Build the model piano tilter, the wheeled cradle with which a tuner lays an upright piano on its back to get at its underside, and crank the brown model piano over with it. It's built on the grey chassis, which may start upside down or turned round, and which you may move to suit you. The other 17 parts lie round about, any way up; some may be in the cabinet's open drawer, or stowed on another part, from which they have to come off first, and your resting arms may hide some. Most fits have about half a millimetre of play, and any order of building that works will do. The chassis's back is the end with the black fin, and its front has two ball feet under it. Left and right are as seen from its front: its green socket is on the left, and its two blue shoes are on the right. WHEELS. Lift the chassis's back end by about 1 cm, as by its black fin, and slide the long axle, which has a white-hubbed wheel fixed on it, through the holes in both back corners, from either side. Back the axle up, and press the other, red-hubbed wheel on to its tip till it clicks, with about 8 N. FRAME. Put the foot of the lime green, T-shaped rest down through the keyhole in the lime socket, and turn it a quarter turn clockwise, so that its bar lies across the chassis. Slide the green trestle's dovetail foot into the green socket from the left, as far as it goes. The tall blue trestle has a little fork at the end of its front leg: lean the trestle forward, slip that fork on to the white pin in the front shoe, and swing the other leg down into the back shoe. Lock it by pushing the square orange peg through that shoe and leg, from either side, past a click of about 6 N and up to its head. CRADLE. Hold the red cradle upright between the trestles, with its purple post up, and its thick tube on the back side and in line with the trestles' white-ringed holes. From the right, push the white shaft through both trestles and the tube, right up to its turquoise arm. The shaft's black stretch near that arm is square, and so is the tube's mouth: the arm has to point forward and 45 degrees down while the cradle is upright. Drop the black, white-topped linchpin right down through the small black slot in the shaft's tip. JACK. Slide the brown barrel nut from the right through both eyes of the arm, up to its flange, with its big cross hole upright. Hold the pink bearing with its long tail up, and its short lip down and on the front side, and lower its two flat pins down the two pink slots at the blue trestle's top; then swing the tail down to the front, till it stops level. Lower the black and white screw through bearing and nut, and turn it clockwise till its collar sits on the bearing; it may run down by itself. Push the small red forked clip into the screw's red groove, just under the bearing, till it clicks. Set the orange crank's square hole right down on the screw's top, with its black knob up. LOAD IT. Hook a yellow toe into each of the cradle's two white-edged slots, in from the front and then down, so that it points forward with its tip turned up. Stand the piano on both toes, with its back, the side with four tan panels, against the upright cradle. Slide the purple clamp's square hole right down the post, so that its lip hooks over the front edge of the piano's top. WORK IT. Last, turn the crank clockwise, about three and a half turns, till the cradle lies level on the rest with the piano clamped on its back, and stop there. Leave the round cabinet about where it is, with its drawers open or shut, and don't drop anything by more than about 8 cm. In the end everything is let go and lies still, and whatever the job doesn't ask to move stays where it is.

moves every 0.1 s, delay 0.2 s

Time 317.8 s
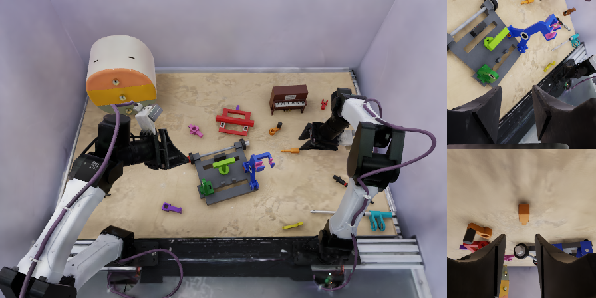C561 R569729387472596502493500400036 L473679347575547547565434463038

R499503498
R500503498
R500503498
R500503499
R500502499
R500502499
R500502499
R500502499
R500502499
R500502499
R500502499
R500502499
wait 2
R499508499499499497500
R497515499499499495500
R497514499499499495500
R498516501500499493500
R498514503501499493500
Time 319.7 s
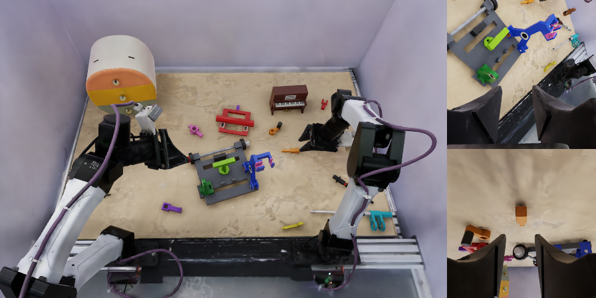C561 R569731386473596501493499400036 L473679347575547547565434463038

R498514504501499492500
R499514504501499492500
R500512505501500493500
R500511504501500493500
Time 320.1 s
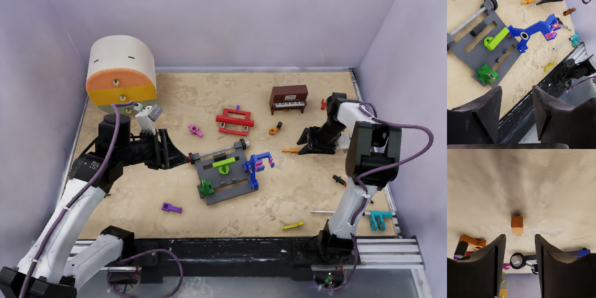C561 R568735385477597499494498400036 L473679347575547547565434463038

R500511504501500493500
R499511503501500493500
R499509503501499494500
R499506504501500496500
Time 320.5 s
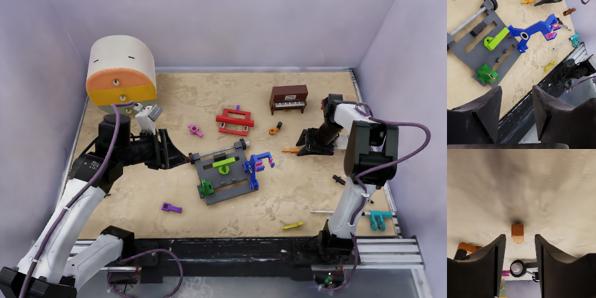C561 R568737385480598499494498400036 L473679347575547547565434463038

R500504504501500496500
R500503504501500497500
R500502504501499497500
R500502503501499497500
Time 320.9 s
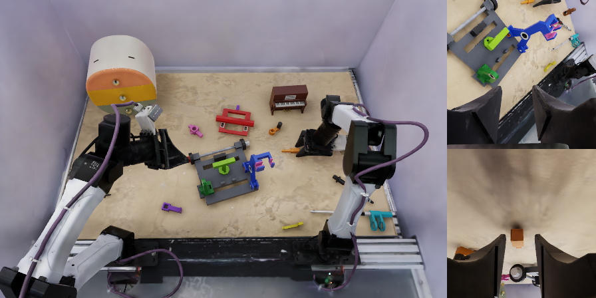C561 R568739385482598499494498400036 L473679347575547547565434463038

R500502503501499497500
R500501503
R500500503
hold
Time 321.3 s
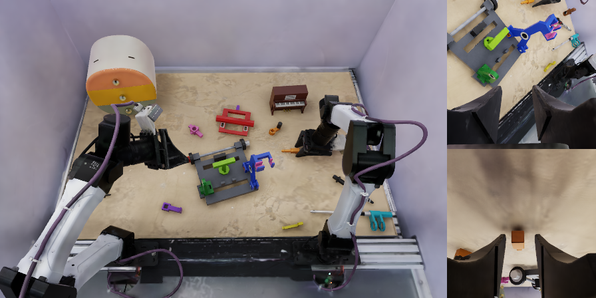C561 R568739386484599499494498400036 L473679347575547547565434463038

hold
hold
R500498501
R500498501
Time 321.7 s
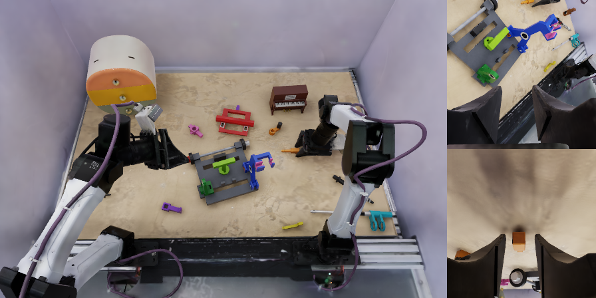C561 R568740386485599499494499400036 L473679347575547547565434463038

R500498501
R500498501
R500498501
hold
R500498501
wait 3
R500499501500500500464
R500499500500500500464
R500499500500500501475
R500500499500500501487
R500500499500500501487
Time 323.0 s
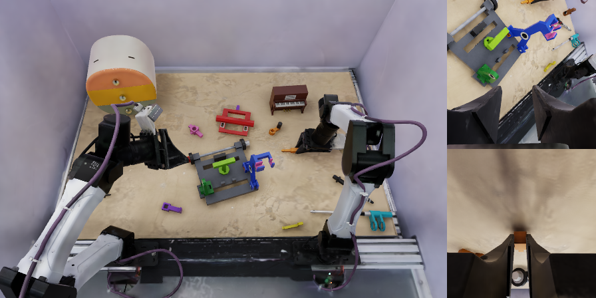C561 R568739386485599500494499400014 L473679347575547547565434463038

R500500499500500500487
R500494498 L506511505505506500500
R500488498 L511522510509511501500
R496475496499499501490 L520540520517520501500
R491462495500497502490 L528550528523527501500
R469460486501490505490 L534550537530531500500
